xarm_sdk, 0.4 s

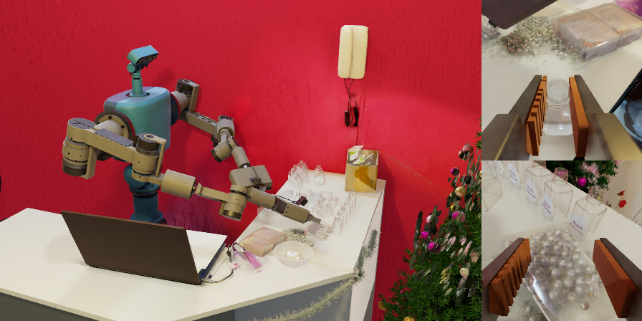R 733 -150 53, 72 52 -46, 65 -74 17, 40. L 540 -121 66, 59 -63 -50, -74 -68 -1, 13. Camera 1028 -1679 821, -32 88 -34, 94 34 0
right.set_servo_cartesian([732.9, -149.8, 53.1, 159.3, -60.5, 59.3])
right.set_gripper_position(496)
left.set_servo_cartesian([540.2, -120.7, 65.7, -178.5, -60.1, -48.8])
left.set_gripper_position(162)

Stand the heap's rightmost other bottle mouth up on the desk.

right.set_servo_cartesian([732.9, -149.8, 53.2, 159.4, -60.5, 59.3])
right.set_gripper_position(481)
left.set_servo_cartesian([540.0, -120.9, 61.3, -179.0, -60.0, -48.2])
left.set_gripper_position(130)
